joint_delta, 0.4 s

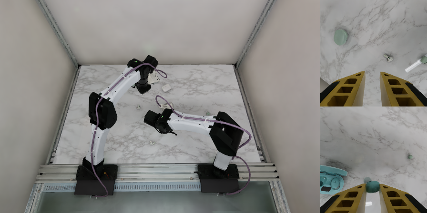R joints 61 100 68 -58 41 49, 250 -93 107, 57 -33 -75, 5 -90 43, 19. L joints -31 127 124 -76 -15 27, 423 89 153, 29 11 -95, -80 -52 -30, 21. Camera -167 -6 951, 51 -1 -86, -1 -100 1

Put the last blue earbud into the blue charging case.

R502619684382392320496 L500500500500500493499
